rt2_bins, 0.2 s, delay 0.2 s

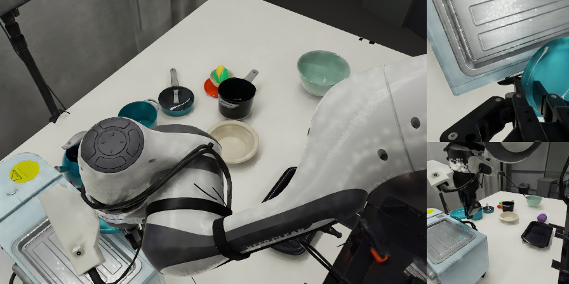R 574 283 265, 25 -9 -96, 91 -33 26, 17. Camera 234 477 947, 37 -51 -78, -81 -58 0

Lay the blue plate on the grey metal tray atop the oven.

0 130 148 125 126 128 137 255
